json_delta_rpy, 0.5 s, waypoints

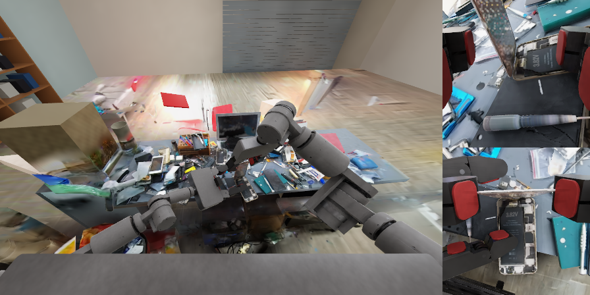R 683 -108 147, 39 13 -91, 33 -94 0, 52. L 665 -90 64, 55 -74 -38, -82 -39 -42, 106. Base. Camera 131 1 756, 75 0 -66, 0 -100 0

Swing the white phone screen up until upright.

{"right": {"position": {"x": 8.0, "y": 2.0, "z": 0.0}, "rotation": {"roll": -0.1, "pitch": 1.1, "yaw": 0.0}, "grip": 0.39}, "left": {"position": {"x": 0.2, "y": -0.2, "z": -2.2}, "rotation": {"roll": 1.2, "pitch": 0.1, "yaw": 0.0}}, "base": {"forward": 0.1, "left": 0.0, "turn_left": 0.0}}
